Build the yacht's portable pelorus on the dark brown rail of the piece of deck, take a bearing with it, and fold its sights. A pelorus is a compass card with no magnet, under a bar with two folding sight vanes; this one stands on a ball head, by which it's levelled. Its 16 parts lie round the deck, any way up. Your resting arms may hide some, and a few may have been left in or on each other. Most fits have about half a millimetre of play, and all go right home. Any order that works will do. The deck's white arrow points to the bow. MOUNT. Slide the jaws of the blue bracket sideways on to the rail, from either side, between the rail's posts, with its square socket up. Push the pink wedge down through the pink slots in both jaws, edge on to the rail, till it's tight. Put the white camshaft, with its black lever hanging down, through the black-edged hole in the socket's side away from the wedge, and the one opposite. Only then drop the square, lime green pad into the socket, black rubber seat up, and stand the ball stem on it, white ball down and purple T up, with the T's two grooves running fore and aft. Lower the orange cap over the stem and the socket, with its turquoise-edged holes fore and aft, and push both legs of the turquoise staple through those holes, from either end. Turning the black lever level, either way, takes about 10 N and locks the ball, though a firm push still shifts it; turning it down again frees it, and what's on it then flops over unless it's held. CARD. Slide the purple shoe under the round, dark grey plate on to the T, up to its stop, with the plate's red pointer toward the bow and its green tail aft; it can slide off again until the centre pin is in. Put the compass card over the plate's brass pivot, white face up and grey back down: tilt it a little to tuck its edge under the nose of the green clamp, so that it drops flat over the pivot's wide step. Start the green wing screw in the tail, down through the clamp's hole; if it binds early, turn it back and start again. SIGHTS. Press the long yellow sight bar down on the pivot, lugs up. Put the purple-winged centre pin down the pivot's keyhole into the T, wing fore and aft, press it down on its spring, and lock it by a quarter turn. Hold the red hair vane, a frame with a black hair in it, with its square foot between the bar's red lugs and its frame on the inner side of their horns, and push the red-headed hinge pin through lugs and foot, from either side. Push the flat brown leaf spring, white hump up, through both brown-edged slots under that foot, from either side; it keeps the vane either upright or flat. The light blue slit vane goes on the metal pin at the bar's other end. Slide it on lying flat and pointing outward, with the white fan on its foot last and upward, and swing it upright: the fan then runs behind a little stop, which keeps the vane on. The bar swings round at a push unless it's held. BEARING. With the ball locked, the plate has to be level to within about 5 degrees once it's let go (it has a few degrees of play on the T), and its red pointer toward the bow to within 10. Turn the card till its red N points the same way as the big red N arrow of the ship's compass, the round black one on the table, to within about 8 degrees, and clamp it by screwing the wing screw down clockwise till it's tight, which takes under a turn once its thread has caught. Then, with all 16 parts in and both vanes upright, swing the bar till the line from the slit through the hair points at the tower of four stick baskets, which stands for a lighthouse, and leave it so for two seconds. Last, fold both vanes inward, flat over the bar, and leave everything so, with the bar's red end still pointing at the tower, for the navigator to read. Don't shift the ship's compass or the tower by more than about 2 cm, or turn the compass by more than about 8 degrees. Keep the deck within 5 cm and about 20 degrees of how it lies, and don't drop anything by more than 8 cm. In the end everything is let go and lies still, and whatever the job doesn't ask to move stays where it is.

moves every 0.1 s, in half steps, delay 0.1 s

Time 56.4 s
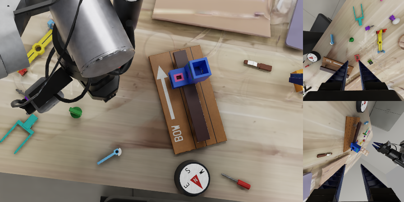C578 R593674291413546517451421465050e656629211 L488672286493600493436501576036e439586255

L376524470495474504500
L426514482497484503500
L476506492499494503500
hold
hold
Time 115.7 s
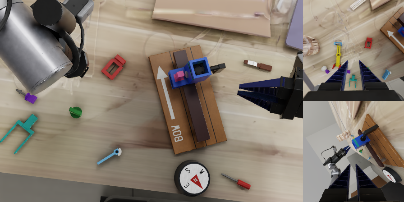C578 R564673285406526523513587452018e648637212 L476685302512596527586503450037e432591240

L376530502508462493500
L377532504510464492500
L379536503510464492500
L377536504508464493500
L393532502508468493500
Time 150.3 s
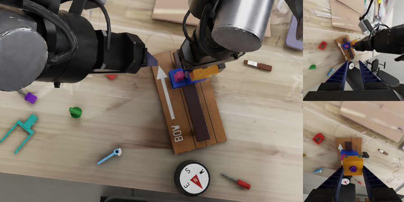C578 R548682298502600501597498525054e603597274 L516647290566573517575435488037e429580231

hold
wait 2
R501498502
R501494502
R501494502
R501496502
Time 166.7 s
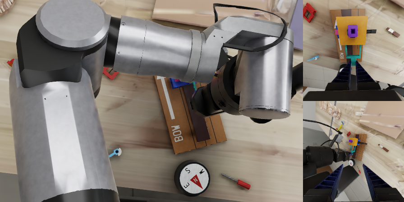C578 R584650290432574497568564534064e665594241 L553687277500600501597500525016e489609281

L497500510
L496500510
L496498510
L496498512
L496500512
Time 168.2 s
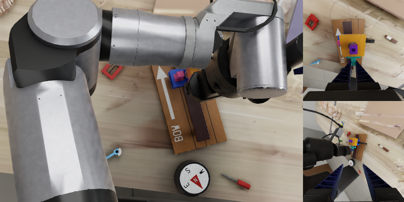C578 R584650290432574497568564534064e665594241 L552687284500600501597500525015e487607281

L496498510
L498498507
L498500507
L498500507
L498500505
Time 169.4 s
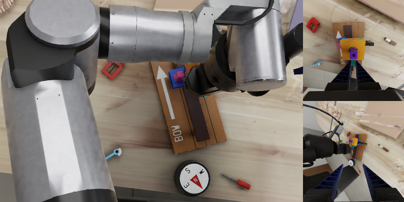C578 R584650290432574497568564534064e665594241 L551687287500600501597500526020e487607282

hold
hold
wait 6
R499504503487512501460 L500482500
R497508503472524500460 L500464500
R493514505455538501460 L498436516
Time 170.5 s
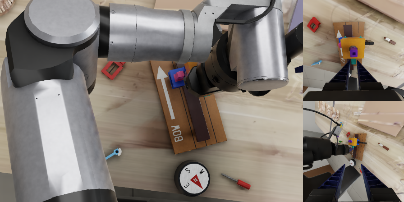C578 R585650290432573496570566525042e665595242 L551685286500600501597500525024e487606282

R491518506444548501468 L493418526496500501500
R493524505442552499480 L492428546494500502500
R493526505442550499500 L491448558493498503500
R491528506440550500500 L488480552493498505500e514466509
R491530504440550500500 L491504542495498504500e516476507
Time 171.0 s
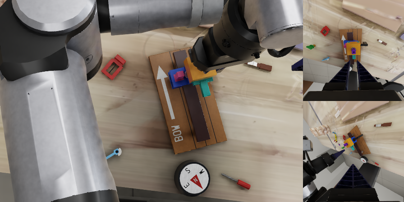C578 R584656292429570491567562459000e662598245 L549670294498600496597503524024e488597285

R492532501440548500500e486532503 L492510524
R492534501438548501500e486534501 L497504508
R490534502438550501500
R493536503437550499500
R491538499437548499500
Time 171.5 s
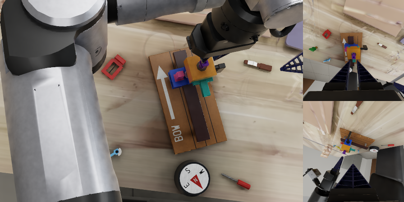C578 R582664293424564487535522409000e659604246 L548671299497600494597505525024e489594285

R491538499437546499500 Le501484502
R489538500436546502500 Le501482502
R489540500436546502500 L498500505
R490540497436546502500
R490536497436544502500
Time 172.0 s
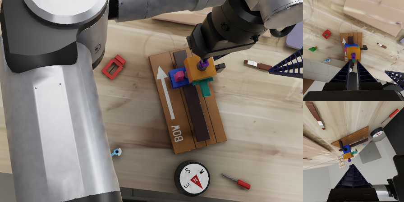C578 R580673293418555486492465407000e657610245 L548671299497600494597505525024e490593286

R489534500434544502500
R487532501434544502500e489532487
R488534498434542502500e492530484
R486530503435544504500
R486530503434544502500
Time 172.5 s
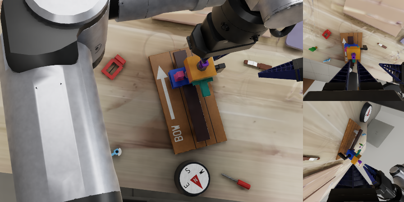C578 R579681294412547491463420453000e655616242 L548671299497600494597505525024e490592286

R485532500434540502500
R482530498435540504500 Le501488502
R483532500433540505500 Le501488502
R482534498431538506500
R482536503433538505500
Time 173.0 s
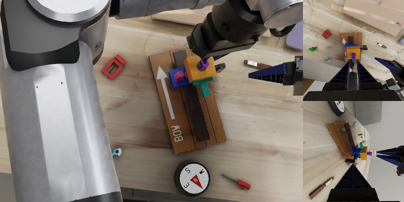C578 R576689295409541499460411524000e654619241 L548671299497600494597505525024e490591286

R481538506433538505500e482522498
R478538504431538506500e478524500
R478534504440532506500
R483532505451526507500
R484526504463520504500
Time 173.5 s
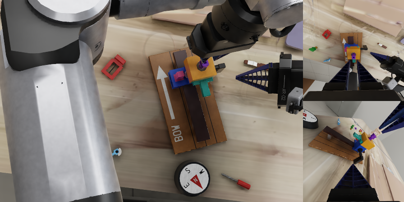C578 R572698296408538507482442580000e649623242 L548671299497600494597505525024e490591286

R488520503471514503500
R490508502486506503500
R493500498
R493498498
R493498498
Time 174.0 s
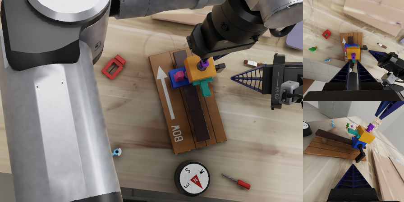C578 R571702297408538509490456589000e646625243 L548671299497600494597505525024e490591286

R493498498
R493498498
R496498500
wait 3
L499512498
L499520498
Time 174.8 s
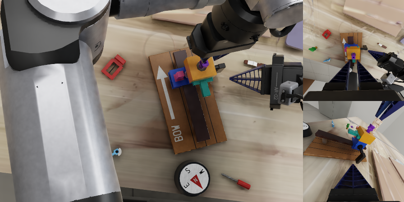C578 R570702296408537508490456589000e646625243 L548671299497600494597505525024e490591286

L497524499
L499520498
L499516498
L499514498
L499514498
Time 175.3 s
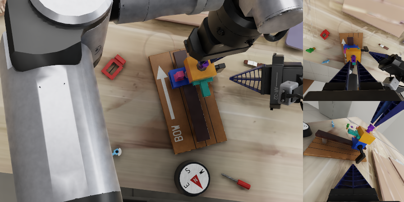C578 R570702296408537508490456589000e646625243 L548675299497600494597505525024e490593286

L499514498
L499512498
L500510500
L502506499499500498495
L502502499499500498495
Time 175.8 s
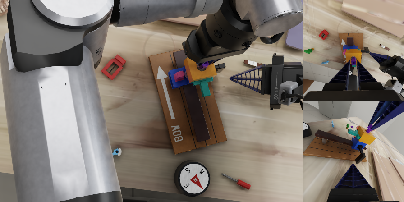C578 R570702296408537508490456589000e646625243 L548678298497600494597504525023e490595285

L499500498500500500490
L499500498500500500491
L499500498500500500492
L500500500500500500494
L500500500500500500495
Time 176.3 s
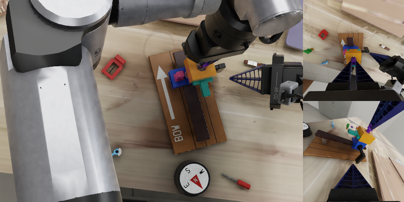C578 R570702296408537508490456589000e646625243 L548678298497600494597504526014e490595285

L500500500500500500495
L500500500500500500505
hold
hold
hold
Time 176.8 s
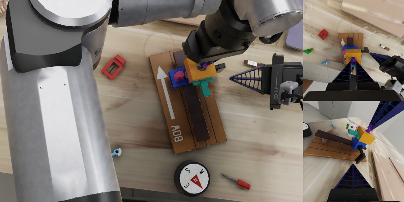C578 R570702296408537508490456589000e646625243 L548678298497600494597504526014e489595285

L498500501495498493500
L496500501493498488500
L497502503494496491500
hold
hold
hold
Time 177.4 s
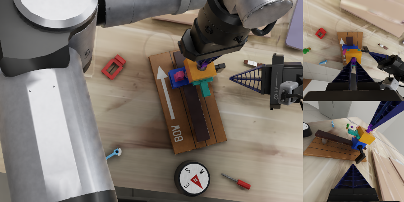C578 R570702296408537508490456589000e646625243 L548678299503600491596500527014e486596285

hold
L500500500500500500516
L500500500500500500516
L500500500500500500511
hold
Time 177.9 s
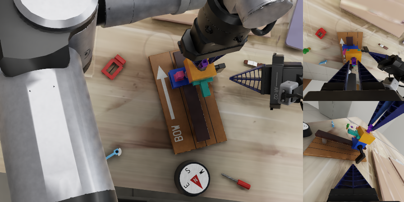C578 R570702296408537508490456589000e646625243 L548678299503600490596500527028e486596285

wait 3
L501504497
L500508496
L502510495
L502508495
L501508497
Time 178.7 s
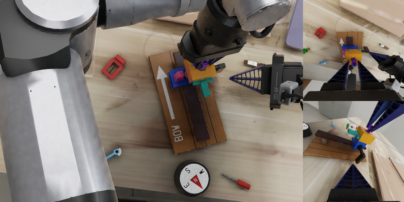C578 R570702296408537508490456589000e646625243 L548680298503600490596500527029e486596285

L499508498
L499504498
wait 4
L500504500
hold
hold
hold
L500506500
L500508500
L500506500
L498504501
hold
L498502501
hold
hold
L500502500
hold
R485510500
R468522500 L498502501
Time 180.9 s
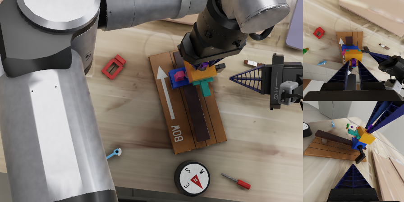C578 R570702296408537508490456589000e645626243 L548681298503600490596500527030e487597285

R460528501 L498502501
R464530501 L500502500
R476520510 L500502500
R487510516 L498502501
R495502521 L498502501
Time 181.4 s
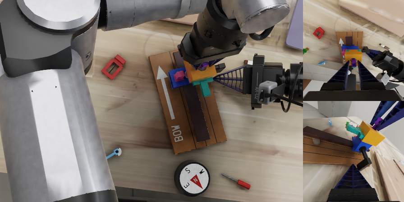C578 R561707298407537508490456589000e638630245 L548681298503600490596500527030e487597285

R496500523
R495498526
R494496528 L497502499
R493490531 L497500499
R492482533
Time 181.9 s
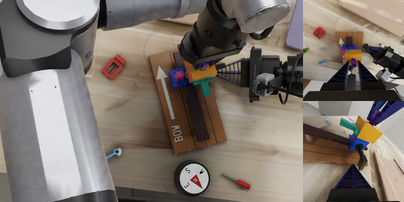C578 R560708302408538507489457589000e632630249 L548680298503599491596500527030e487597285

R490476534
R489472532 L497504499
R488468524 L500504500
R490466519 L500506500
R490462513 L497506499
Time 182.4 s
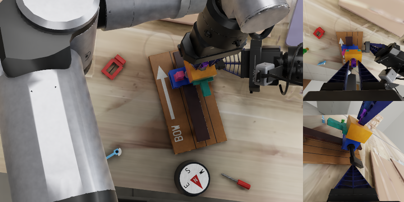C578 R560704307408539508490457590000e632628251 L548680298503600491596500527030e487597285

R491462506 L497504499
R494466496 L497502499
R494468491 L500502500
R493476492
R491488493
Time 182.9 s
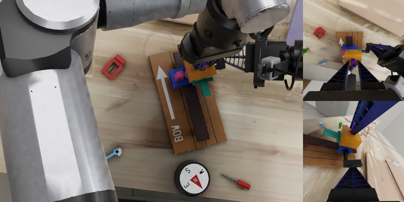C578 R560698308408538509491456589000e638625251 L548680298503600491596500527029e487597285

R491492495 L498502501
R491492495
R491494495
R491494495
R491492495 L498502501
R491494495 L498502501
R491504495 L498502501
R491514495 L498502501
R494522496 L498502501
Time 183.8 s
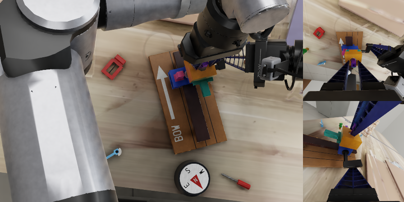C578 R559698308408538509490455589000e637625251 L548680298503600491596500527029e487597285

R501526497 L497500499
R519516505 L498486501
R530506510 L498472501
R530500512 L501466504
R520500507 L503478503
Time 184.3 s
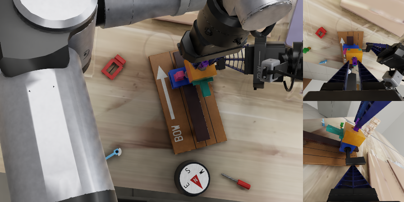C578 R561701308407537508490456589000e633627252 L547678298502599490596500527029e486595285

R517500506 L503482501
R522500506 L503480501
R525500509 L503478503
R523502508 L503482501
R520500507 L503484501
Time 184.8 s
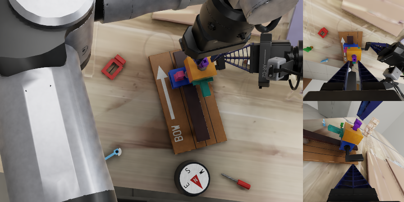C578 R564700308407536507490456589000e633626252 L547674298502599490596500527029e486593285

R517502506 L503484501
R518500508 L503484501
R517502506 L502486499
R510502504 L502490499
R508502503 L502494499
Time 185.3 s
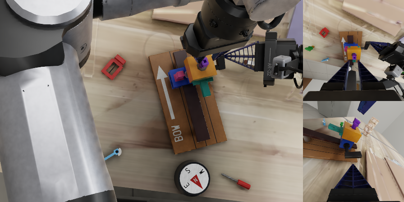C578 R566700309407537508490456589000e633626253 L547671298503600490596500527029e486592285

R508502503 L503494501
R505502502 L503494501
R505502502 L502496499
R505502502
R505502502
